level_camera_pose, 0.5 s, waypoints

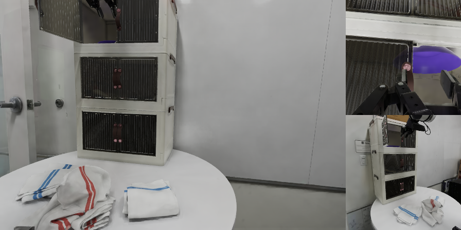R -285 -326 762, 11 63 77, -99 4 11, 51. Camera 347, 0 12 99, 100 -3 0
R429419441511563577401504511051

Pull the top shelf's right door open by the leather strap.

R434419441512564576401500515050
